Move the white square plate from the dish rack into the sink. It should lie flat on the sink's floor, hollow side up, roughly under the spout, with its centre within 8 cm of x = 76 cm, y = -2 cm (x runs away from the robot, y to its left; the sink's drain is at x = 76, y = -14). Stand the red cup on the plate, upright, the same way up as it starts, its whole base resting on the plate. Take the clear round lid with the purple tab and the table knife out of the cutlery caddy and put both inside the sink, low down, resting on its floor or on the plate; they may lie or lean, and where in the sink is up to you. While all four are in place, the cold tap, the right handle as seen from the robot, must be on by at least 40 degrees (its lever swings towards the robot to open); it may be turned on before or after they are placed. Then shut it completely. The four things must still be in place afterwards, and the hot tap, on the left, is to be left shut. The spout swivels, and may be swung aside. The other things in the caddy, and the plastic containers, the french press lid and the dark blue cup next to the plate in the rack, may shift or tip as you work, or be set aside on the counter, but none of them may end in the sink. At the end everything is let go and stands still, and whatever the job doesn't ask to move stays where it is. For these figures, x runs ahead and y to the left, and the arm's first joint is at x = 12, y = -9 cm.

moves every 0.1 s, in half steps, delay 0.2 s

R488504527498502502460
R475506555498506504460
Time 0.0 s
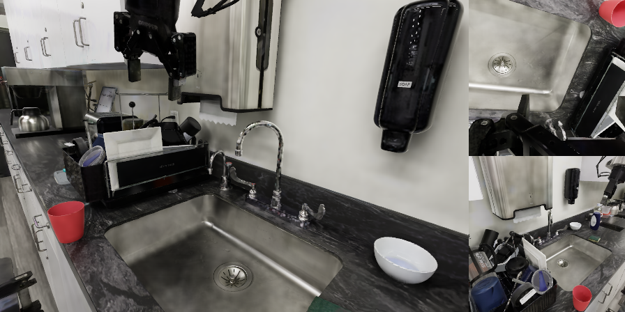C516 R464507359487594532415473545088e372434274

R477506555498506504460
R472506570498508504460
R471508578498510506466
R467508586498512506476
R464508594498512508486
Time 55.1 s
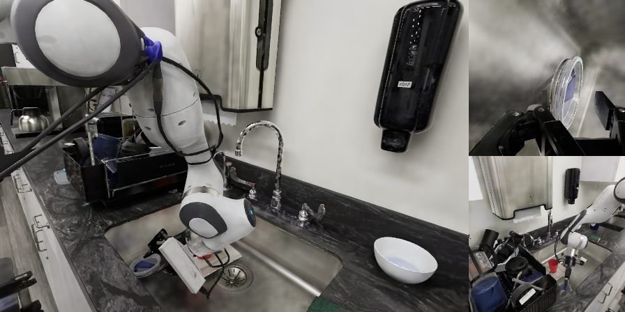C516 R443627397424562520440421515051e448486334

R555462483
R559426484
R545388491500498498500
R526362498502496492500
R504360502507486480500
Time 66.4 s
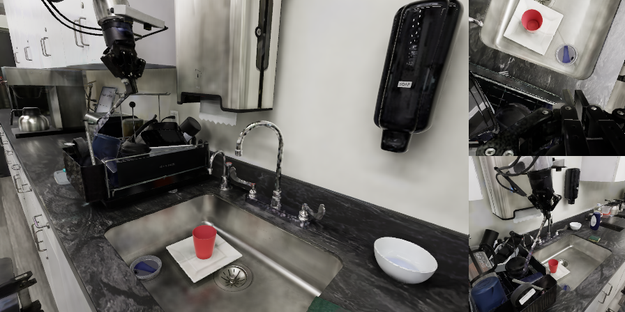C516 R431509423522597487457498410008e386434316

R557522453506500502492
R557526453508498504492
R557530453510498507492
R565534448509496509492
R555528457508498506492
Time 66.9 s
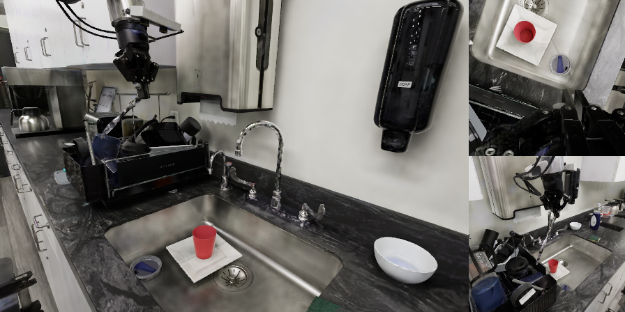C516 R443512414517598488457497410008e385433312

R555532455507496508492
R555538457509496511492
R561544452509494513492
R550536461509496509492
R552542461509496509492
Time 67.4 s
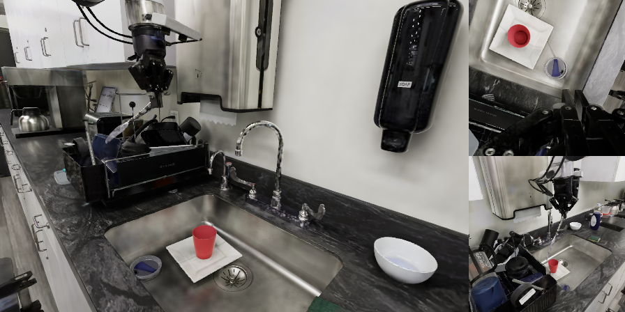C516 R454517404509599491459495409008e386432309

R550546461509494509492
R557554457509494511492
R548548467507496508492
R548556469507496510492
R550564473507494510492
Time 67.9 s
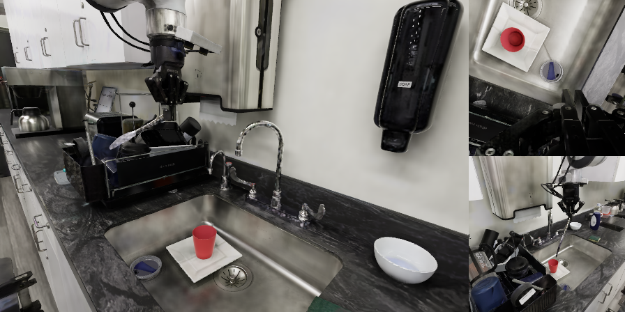C516 R463524395501600494462495408008e389432308

R556574469509494513492
R548564477507496510492
R548568477507496510492
R547574479507496510492
R549582477507494512492
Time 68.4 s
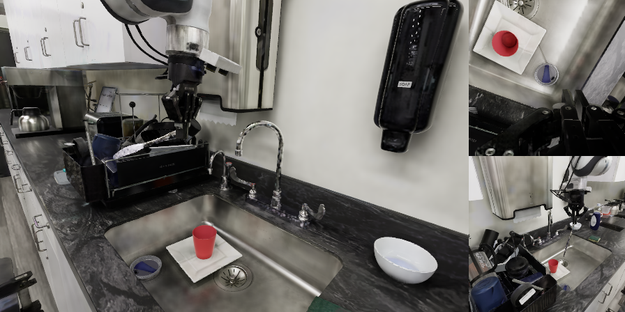C516 R471533388492600497465495407008e394433309

R543570483507496510492
R541576482507496510492
R541580484507496510492
R545588483507494512492
R539574488507496510492
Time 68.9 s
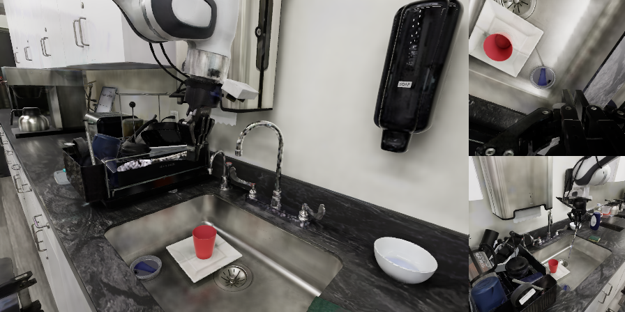C516 R478545383483599501468495405008e402435312

R541580490507496510492
R541584492507496512492
R543592491507496512492
R538578494507496510492
R538584494507496510492
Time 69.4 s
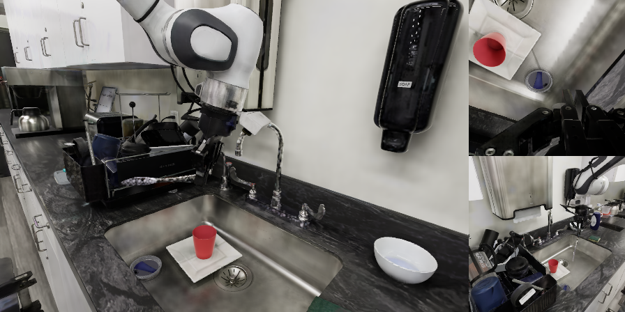C516 R482558378475597503471496404008e411439315

R538588494507496512492
R539596492509496513492
R534582494507496510492
R534588494507496508492
R532592496506496508492
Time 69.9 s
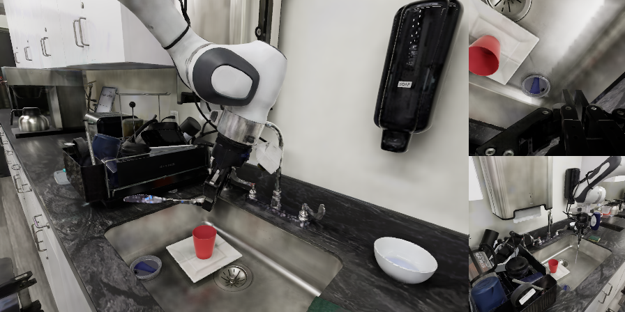C516 R487571375466594506474497403008e421445318

R532600496506496508492
R528586498506498506492
R528590498506498502492
R526596498
R526602498
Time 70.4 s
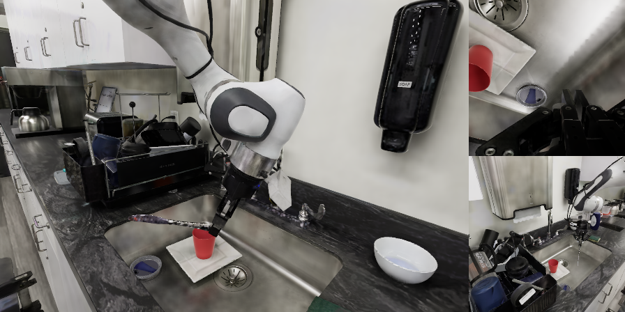C516 R491585372462592508477499403008e431453321

R520586499
R518590499
R518596499
R518606499
R516590501e553560491
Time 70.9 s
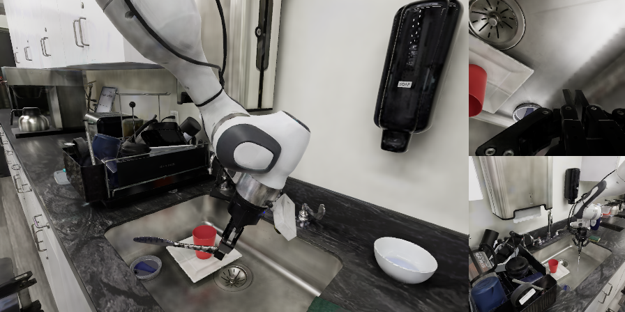C516 R494599370462592508477499403008e438461322

R514594501e553566489
R514598501
R512602501
R510590505
R506584508
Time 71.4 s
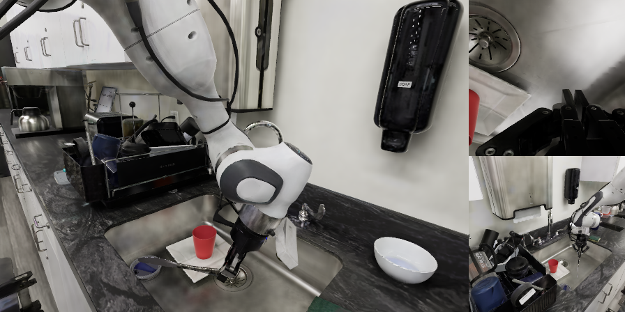C516 R496614369462592509476500403008e445470323

R504574508e539560482
R504568508e537556478
R504560508
R504552506
R502546508
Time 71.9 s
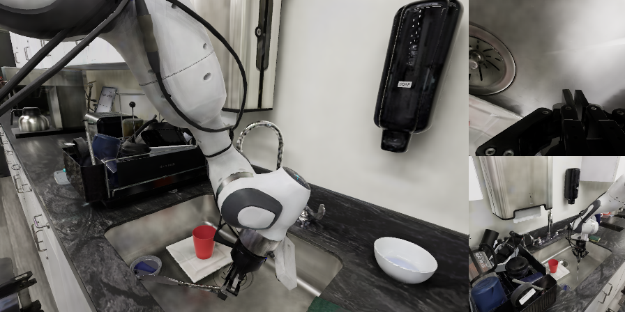C516 R497626369461592509479500402008e450478322

R499540510
R499538512e521536481
R499538510e521536479
R499538510
R500534508
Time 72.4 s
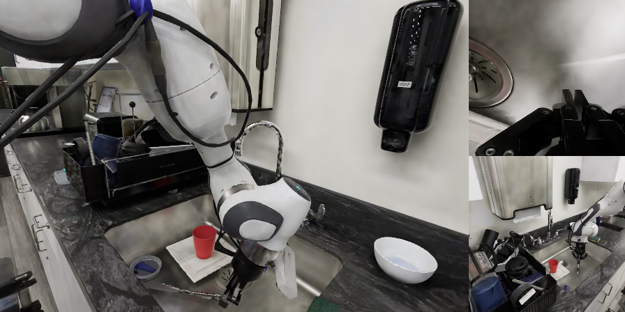C516 R497630369462592508479500402008e452482321

R498528508
R497522510
R495518510
R495516510
R495516510
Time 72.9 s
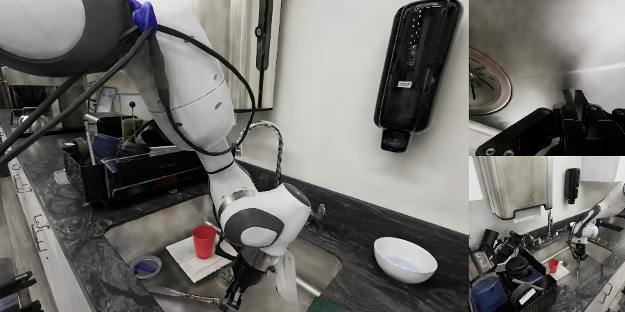C516 R497632369461592509479501402008e454485320

R496516508
R498512504
R500506502
hold
hold
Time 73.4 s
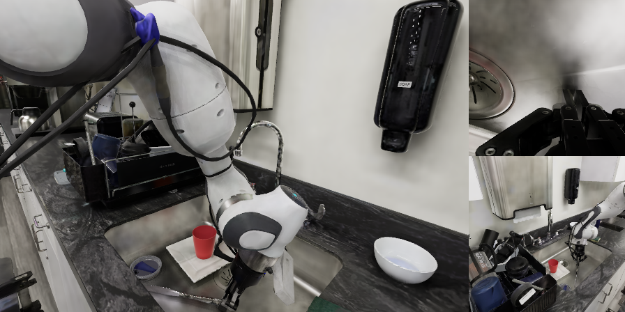C516 R497634370462592509477500403008e454486319

hold
R500500500500498500527
R498500498500498500527
R498500498500498500525
R498500498500498502516
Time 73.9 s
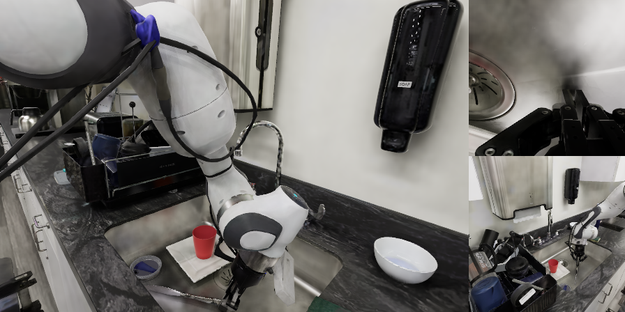C516 R497634370462592509477500403018e454486319

R498500500500498502507
hold
hold
hold
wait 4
R498470498
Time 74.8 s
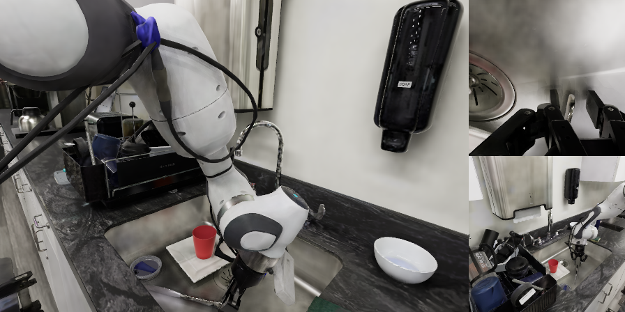C516 R497635370462592509477500403034e454486319

R498442498
R498400498500500500510
R498364496500500498510
R493344492494514500507
R485338487490528501500
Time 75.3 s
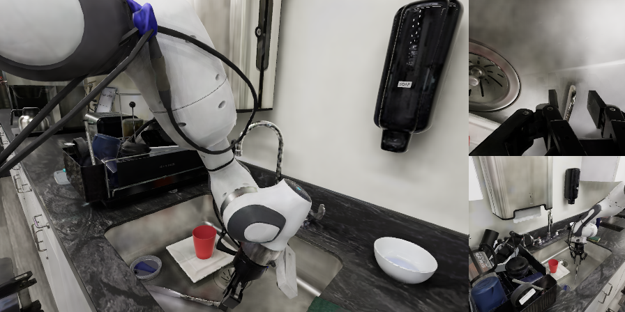C516 R499626371461592509479500402045e452481319

R481354487488544501500
R479374487488552499500
R483392487492558496500
R487404485494560494500
R497408484497560490500
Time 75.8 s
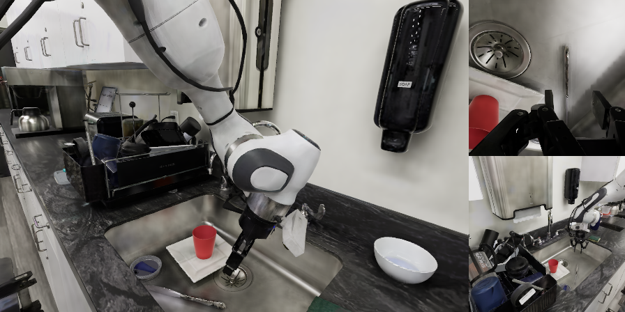C516 R501602372464593511460495409045e444466316

R507412484499562488500
R517416485501562486500
R523418485501562486500
R533422486503562488500
R539426488505562488500
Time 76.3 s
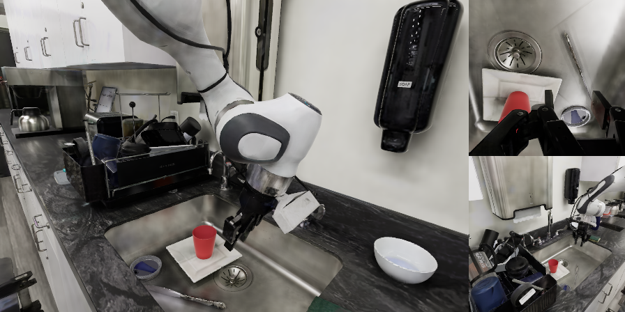C516 R504587372474594521432497427045e436455313

R549434489507562490500
R553440489507564490500
R561448490508564493500
R565452490510564495500
R569458492510562495500
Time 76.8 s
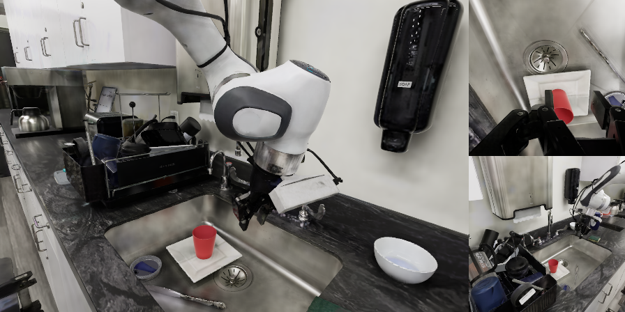C516 R514575373487594531411502454045e431450311

R577462493512562495500
R580464497514562497500
R584466499516562499500
R588470499518560499500
R592474502518560499500
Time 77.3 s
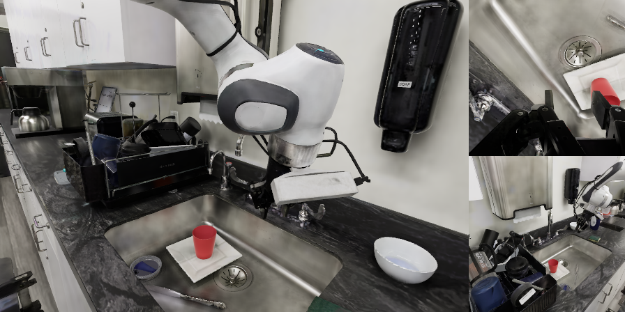C516 R526569373500592540401506486045e431450311

R594480504520560501500
R594482506520560503500
R599486514522558503500
R605488520522556503500
R587494517516544501500
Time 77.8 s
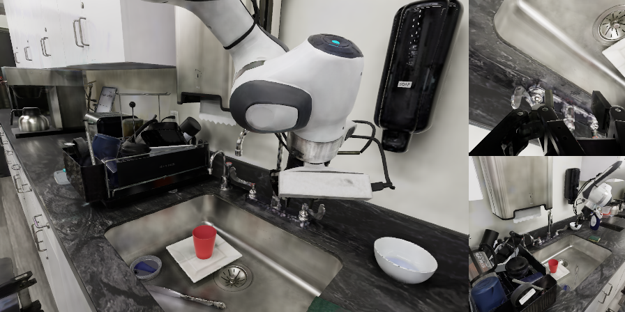C516 R541564376512587548402504519045e434453311

R574516531512532501500
R565538544508524500500
R561550556506518500500
R551544545504516498500
R546546537502514498500
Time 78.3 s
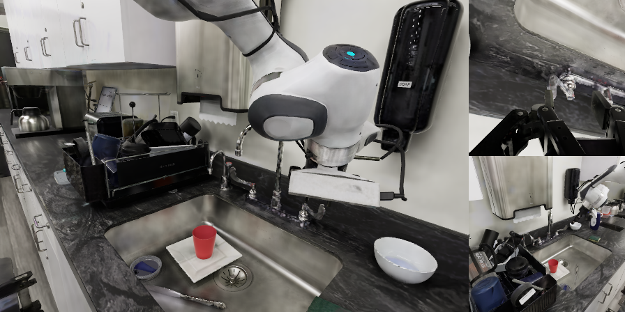C516 R552566382518584552406499533045e440459313

R541542525502512496500
R537538518500512496500
R533532514500512496500
R529528512500512498500
R525522510500510498500
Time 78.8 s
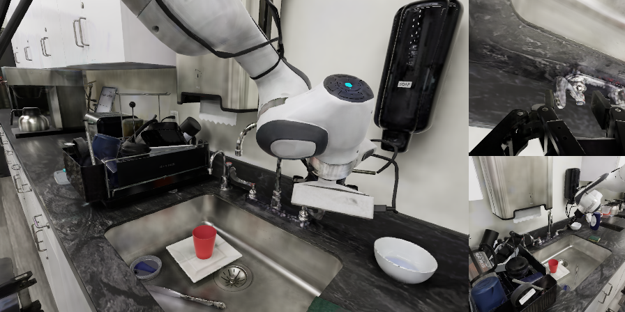C516 R556574389519583553406499535045e446467317

R524520505498510498500
R524518503498510496500
R522518503498510496500
R522520503498510498500
R520516499498510498500
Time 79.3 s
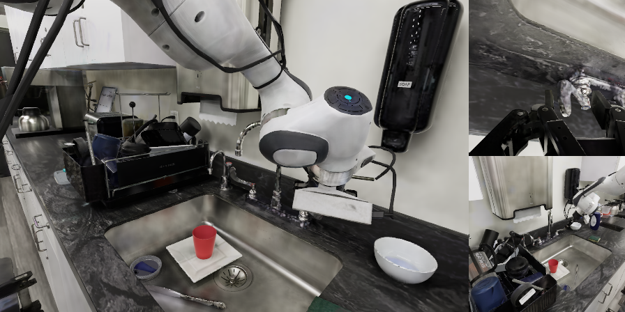C516 R557577392519583553406499535045e448471319

R518512495498510498500
R516506493498510498500
R515504491496510498500
R513502491496510498500
R513504491496510498500
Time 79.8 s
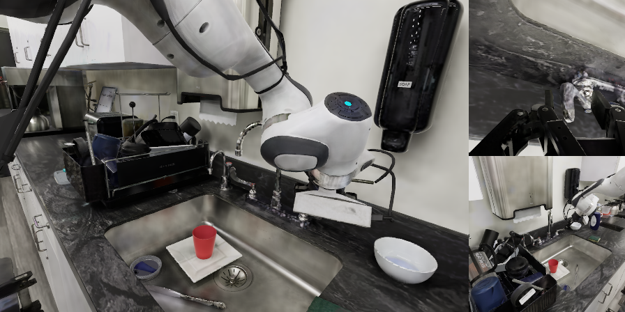C516 R558579393519582553406498535045e448473319

R511504491496508498500
R506504492498506498500
R502504494
R500502496
hold
